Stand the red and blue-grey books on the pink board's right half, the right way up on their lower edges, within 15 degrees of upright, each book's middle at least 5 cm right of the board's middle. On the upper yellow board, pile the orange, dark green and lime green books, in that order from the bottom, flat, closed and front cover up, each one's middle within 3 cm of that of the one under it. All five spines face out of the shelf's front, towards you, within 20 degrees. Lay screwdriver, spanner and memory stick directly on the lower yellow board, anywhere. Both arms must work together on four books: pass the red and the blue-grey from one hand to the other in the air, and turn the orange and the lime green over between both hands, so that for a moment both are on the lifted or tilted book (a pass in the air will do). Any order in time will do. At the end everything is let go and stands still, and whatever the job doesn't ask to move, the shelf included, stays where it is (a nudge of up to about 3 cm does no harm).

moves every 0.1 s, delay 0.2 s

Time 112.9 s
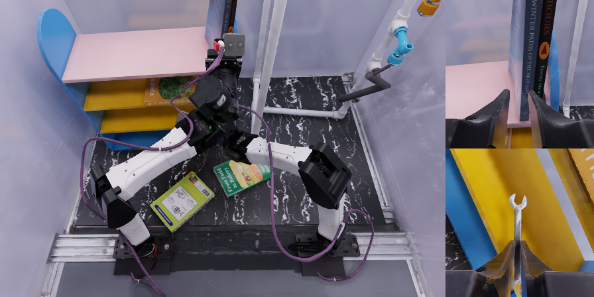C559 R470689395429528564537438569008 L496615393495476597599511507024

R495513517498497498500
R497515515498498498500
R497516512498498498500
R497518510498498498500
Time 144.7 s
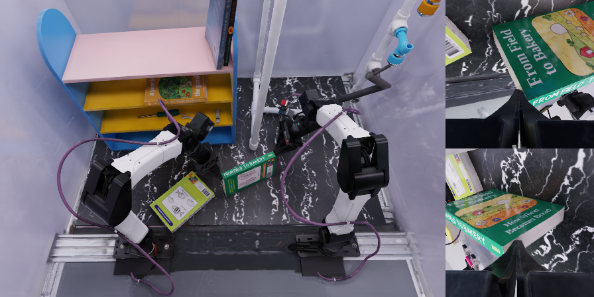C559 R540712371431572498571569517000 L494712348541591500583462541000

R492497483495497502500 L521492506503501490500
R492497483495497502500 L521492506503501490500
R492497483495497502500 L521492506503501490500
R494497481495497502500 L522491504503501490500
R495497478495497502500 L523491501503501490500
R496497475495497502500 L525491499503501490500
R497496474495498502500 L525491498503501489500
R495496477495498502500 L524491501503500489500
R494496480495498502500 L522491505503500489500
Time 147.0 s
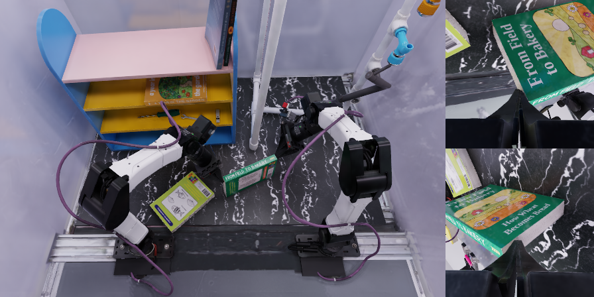C559 R541712368431572497571569516000 L494712345541591501583462541000

R531492524508502497500 L496479496509530505540
R519494515506500497500 L507473502513537507523
R508499504503498497500 L512478503515542510519
R505501502502498497500 L511487498514545514510
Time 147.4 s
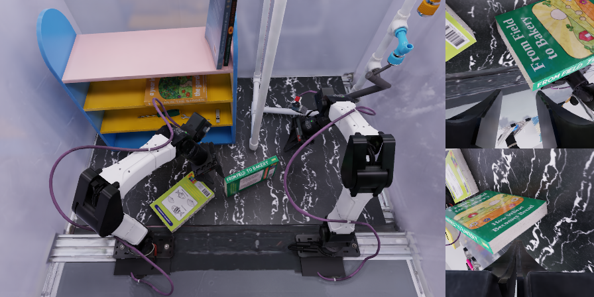C559 R550710375430571503571569515000 L492705346542590505587458526045

R505501503502498497500 L506498495513546517500
R505501503502498497500 L502502496514545518500
R505501503502499497500 L501505496514546518500
R504501503502499498500 L500506496514546517500
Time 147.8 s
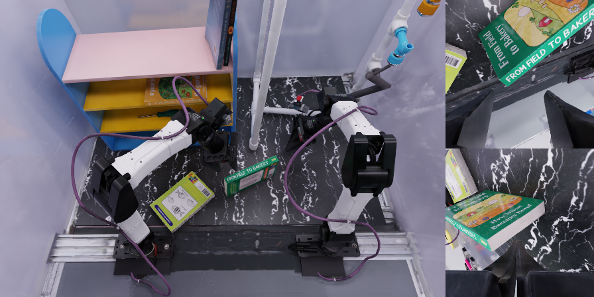C559 R551710375430571503571569515000 L501698349538592508591463482059

R503501501 L502506497514547516500
R502501501 L504508498514547516500
L507508498513544515500
L510508500512540514500
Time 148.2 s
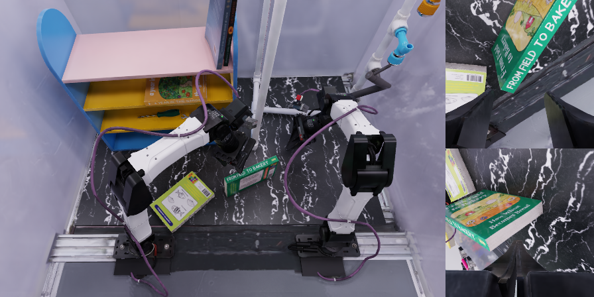C559 R551710375431572503571568518000 L506697350531595511575483436059

L507508500509532512500
L503508500506525510500
L496508499503517509500
L493507499500511507500
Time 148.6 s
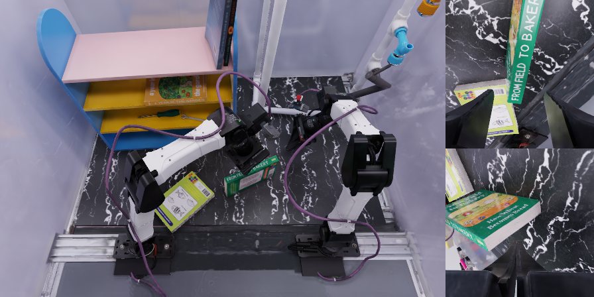C559 R552710375431573503572567518000 L512697350528595513554496416059

L493507497498507506500
L494507497497505506500
L494507496497504506500
L494507496497503505500
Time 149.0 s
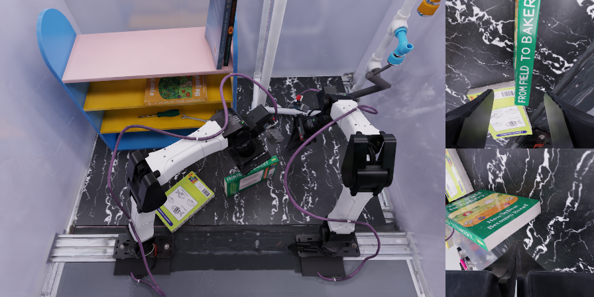C559 R552710375431573503572567518000 L512697351527595515546500411059

L494507495497503505500
L495504496497502503500
L497503497
L499501498
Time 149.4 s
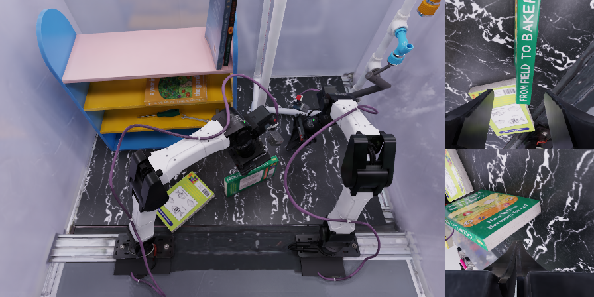C559 R552710375431573503572567518000 L510699351523596512544501410059

hold
hold
hold
hold
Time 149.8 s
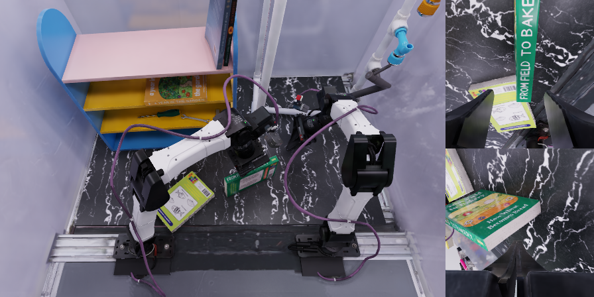C559 R552710375431573503572567518000 L510699350522597511543500410059

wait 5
L505509498503500500500
L509518497505500500500
L508519497505500500500
L507521499505499500500
L506516505505497499500
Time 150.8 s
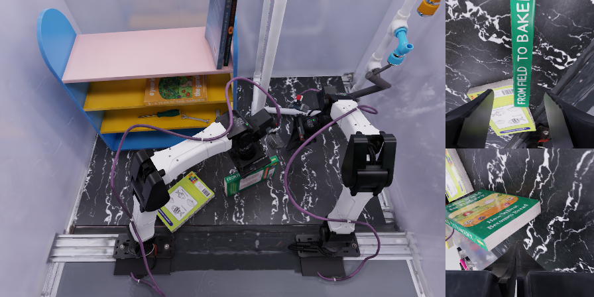C559 R552710375431573503572567518000 L511702349522597511542501409059

L505516507505497499500
L503511506504497499500
L502511505503498500500
L501511504503498500500
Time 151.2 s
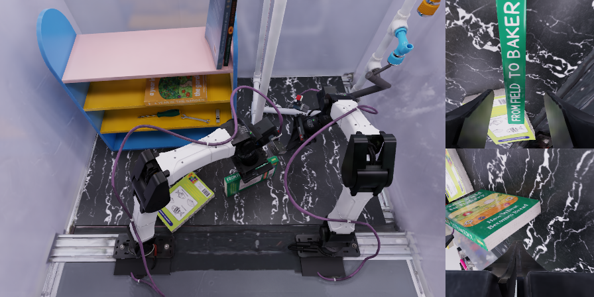C559 R552710375431573503572567518000 L514708349523597512541502409059

L501513504503498501500
L500515503502498502500
L500514504502498502500
L500516503502498502500
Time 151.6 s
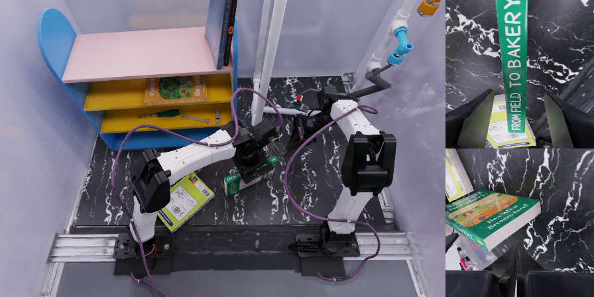C559 R552710375431573503572567518000 L514709349524596513541502409059

L499516503502498502500
L498515502501498503500
L498512502501498503500
L498510502501498503500
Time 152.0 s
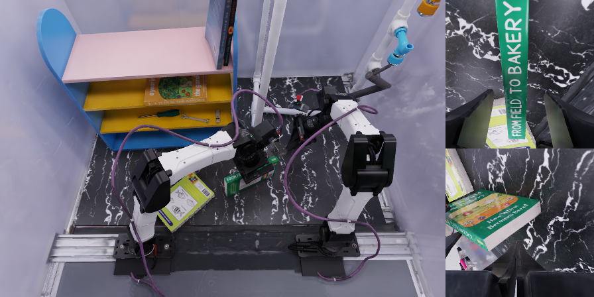C559 R552710375431573503572567518000 L515711350525596514541502409059

L497510502501498503500
L497509502502498503460
L497508501501498502460
L497507500501498502460
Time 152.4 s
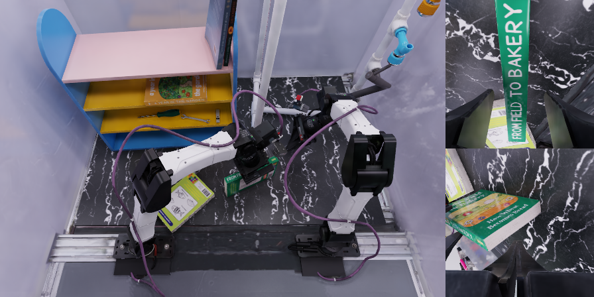C559 R552710375431573503572567518000 L515712350525596514542503409054

L499504500500499501477
L499504500500499501478
L499504500500499501478
L499504500500499501478
